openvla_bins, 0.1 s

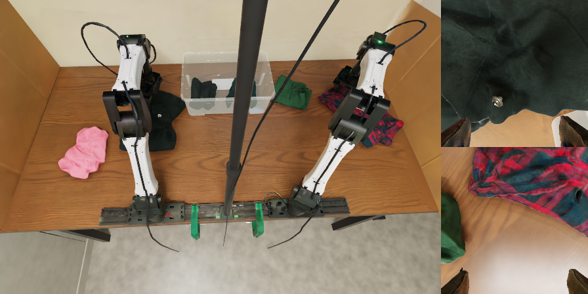R 487 -220 925, 12 24 96, 78 57 -24, 65. L -273 -197 934, -6 46 88, 36 -82 45, 61. Camera 893, 1 -46 -89

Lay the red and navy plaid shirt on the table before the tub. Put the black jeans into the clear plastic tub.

136 130 128 127 130 131 182 122 131 127 126 126 121 168
